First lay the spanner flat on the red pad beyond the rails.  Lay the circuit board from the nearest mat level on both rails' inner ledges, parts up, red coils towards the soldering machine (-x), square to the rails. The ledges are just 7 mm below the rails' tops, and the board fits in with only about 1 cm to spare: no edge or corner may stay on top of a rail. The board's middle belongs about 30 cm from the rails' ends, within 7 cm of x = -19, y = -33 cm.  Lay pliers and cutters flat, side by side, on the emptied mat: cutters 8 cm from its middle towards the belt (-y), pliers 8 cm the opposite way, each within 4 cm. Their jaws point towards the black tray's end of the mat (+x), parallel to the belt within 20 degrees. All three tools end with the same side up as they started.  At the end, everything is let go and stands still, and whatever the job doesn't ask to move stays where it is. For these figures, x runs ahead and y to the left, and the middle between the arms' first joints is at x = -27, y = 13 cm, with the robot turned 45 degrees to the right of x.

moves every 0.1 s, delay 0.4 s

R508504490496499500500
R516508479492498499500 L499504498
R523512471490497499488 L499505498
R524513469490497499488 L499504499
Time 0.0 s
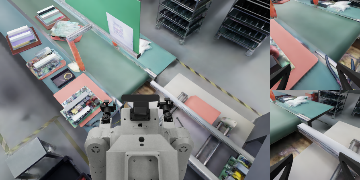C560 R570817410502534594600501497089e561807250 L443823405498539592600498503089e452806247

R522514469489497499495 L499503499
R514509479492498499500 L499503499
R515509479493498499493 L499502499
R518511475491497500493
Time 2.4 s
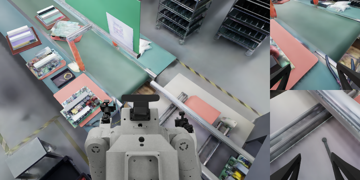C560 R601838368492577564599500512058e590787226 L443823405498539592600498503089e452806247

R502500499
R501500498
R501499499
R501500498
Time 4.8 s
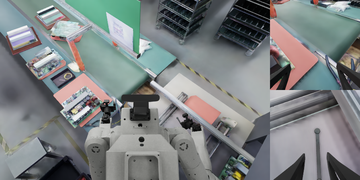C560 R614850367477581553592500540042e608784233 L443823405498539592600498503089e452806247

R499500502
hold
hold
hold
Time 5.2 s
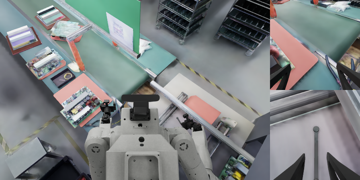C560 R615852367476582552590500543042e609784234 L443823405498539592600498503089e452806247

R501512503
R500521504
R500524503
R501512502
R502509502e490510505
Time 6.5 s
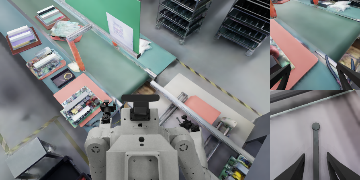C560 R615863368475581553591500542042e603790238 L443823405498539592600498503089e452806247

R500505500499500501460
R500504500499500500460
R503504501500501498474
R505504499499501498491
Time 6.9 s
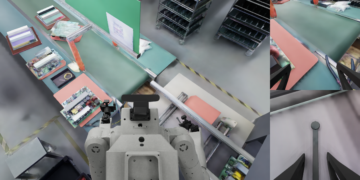C560 R615865368475581553590500543042e601792238 L443823405498539592600498503089e452806247

R505503500499501498491
R504503499499501498491
R504504499
R504504499
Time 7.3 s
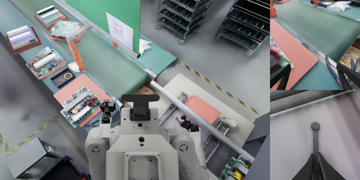C560 R614865368473581552590502544010e601792239 L443823405498539592600498503089e452806247

R504503499
R504504499
R504504499
R503503499
R503503499
R504503499
R504503499
R504503499
R503503499
R503503499
R503503499
R505490500
R506477501
R505456503
R502440506
R504437511502498501491e512493500
R509440514502497501491e515496507
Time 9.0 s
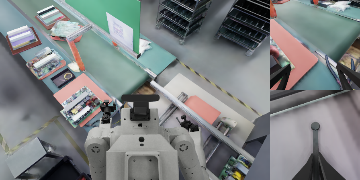C560 R615865368475582551591501542011e601792239 L443823405498539592600498503089e452806247

R515458520501497501491
R518473525501496501491
R521479527501496501491
R513484518501497501491
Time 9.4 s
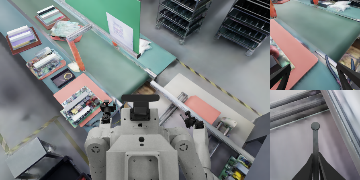C560 R619843370476582551591500542011e606788238 L443823405498539592600498503089e452806247

R516490520501497500491
R518496523501496502491
R522496528501495502491e521501531
R518492523501496501491
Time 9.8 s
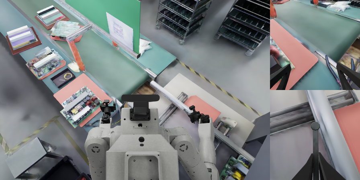C560 R627834378475582551589499545011e615788246 L443823405498539592600498503089e452806247

R517493523501497500491
R518495524501496501491
R523498527501495501491
R518494522502496501491
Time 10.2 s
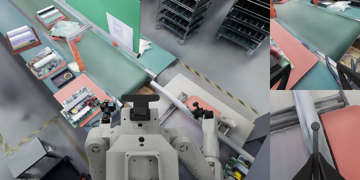C560 R636833386472582550588500548011e623787255 L443823405498539592600498503089e452806247

R517493523502497501491
R518497525501496501491
R522500528500495501491
R518495522501497501491
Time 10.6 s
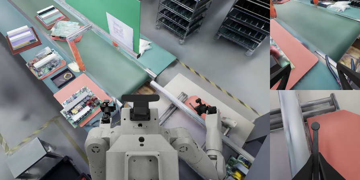C560 R645834395471583548586500552011e629786265 L443823405498539592600498503089e452806247

R514500518502498501491
R507511514502497501491
R504519510500498502491
R505514509
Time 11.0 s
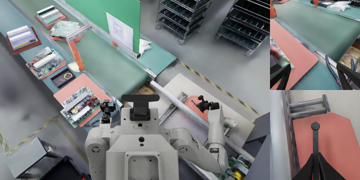C560 R653835403469583547583500555011e634785275 L443823405498539592600498503089e452806247

R505507509501498501491
R503501508
R501501505
R498503503
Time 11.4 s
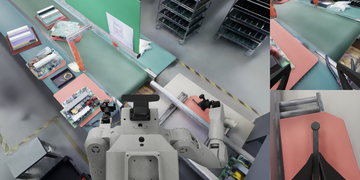C560 R656841408468583546582500557010e636785282 L443823405498539592600498503089e452806247

R497505502
R498506501
R498502502
R496502502
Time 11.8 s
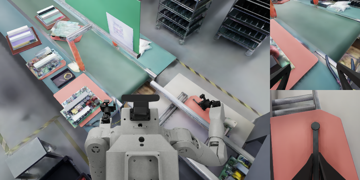C560 R659843410467582547582500558010e636785285 L443823405498539592600498503089e452806247

R496504502
R496503501
R496501501
R497501500
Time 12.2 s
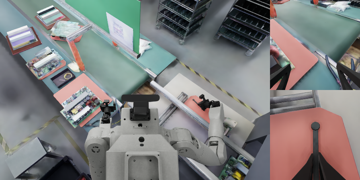C560 R659845410468582546582500558010e636785286 L443823405498539592600498503089e452806247

R496501500
R496500500
R496500500
R497500500
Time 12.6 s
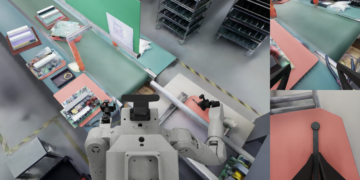C560 R659846411467582547581499558010e635786286 L443823405498539592600498503089e452806247

R497501500
R497501500
R498500500
hold
hold
R499501499500500500526
R499500499500500500526
R500500500500500501520
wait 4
R502487498
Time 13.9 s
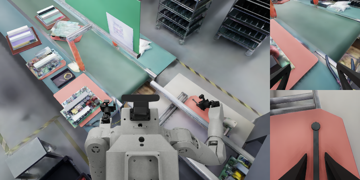C560 R658846411467582547581499558034e635786286 L443823405498539592600498503089e452806247

R503475497
R507460496
R509449497
R509448497
R507453496
R504474497
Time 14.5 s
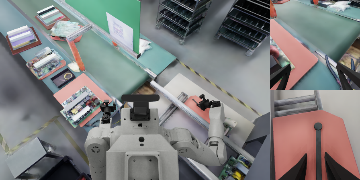C560 R658842409465582546581502558034e636785285 L443823405498539592600498503089e452806247

R501492499
hold
hold
R502498500
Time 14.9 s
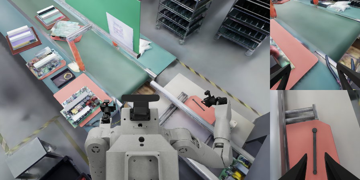C560 R661822408466581547581500558034e641779281 L443823405498539592600498503089e452806247

R502498500
hold
R501499501
R501498501
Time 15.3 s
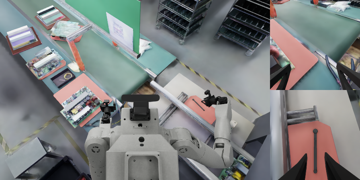C560 R661821408466582547581500559034e641778281 L443823405498539592600498503089e451806247

hold
L490492501498503501500
L481484502496506502500
L463471504495511504500
L454464506494514504500
L454468507494514504500e423493520
L456474506494514505500e424488519
L459480505493514504500e425482517
L469486504495510503500e442484513
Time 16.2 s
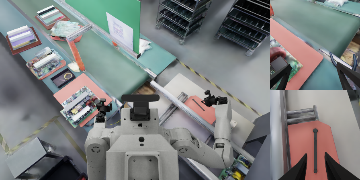C560 R661821408466582547581500558034e641778281 L434819404506546588600500493089e440806249

L465491504495510504491e442480513
L463495504494511504491
L461498504493511504500
L472499503496507503500
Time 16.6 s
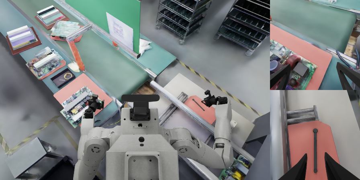C560 R661821408466582547581500558034e641778281 L421811406518552583597502477089e417803254

L472500503496507503494
L470502502495509502494e456468510
L462501503494510504500e449461513
L467499502495508504500e460467511
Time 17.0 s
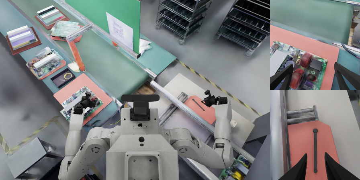C560 R661821408466582547581500558034e641778281 L407808407527559576593504464080e396794259

L468501502495509503494e464468513
L465502502495510503494
L460504502493510504500
L470500503495506503500
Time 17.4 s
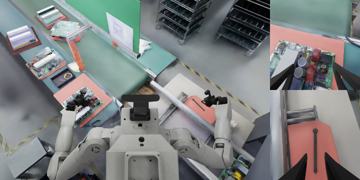C560 R661821408466582547581500558034e641778281 L396808408533564569588504454074e382784263

L474502504497505503500
L478507502497506501500
L477511501496506501500
L479505503498505502500
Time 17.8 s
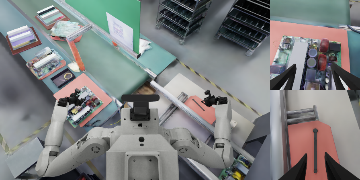C560 R661821408466582547581500558034e641778281 L383809409540571558581502442068e369772268

L484503502498504502500
L489501503
L492503502499502501500
L494504501
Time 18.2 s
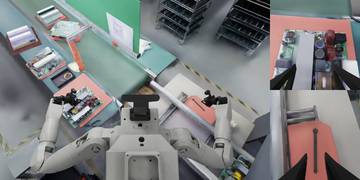C560 R661821408466582547581500558034e641778281 L374813408543574552577500436068e364766273

L494506501
L494505501500501500500
L495504502500502500500
L494504502
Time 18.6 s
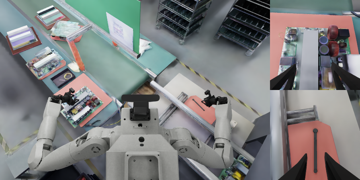C560 R661821408466582547581500558034e641778281 L370814409544576549574500433068e361763275

L496501502
L498499501
hold
hold
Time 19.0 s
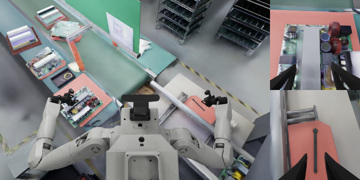C560 R661821408466582547581500558034e641778281 L368816409544576548573500432068e361762276

hold
L498510502499502501500
L495518504
L494517505
L495512505
L498510503
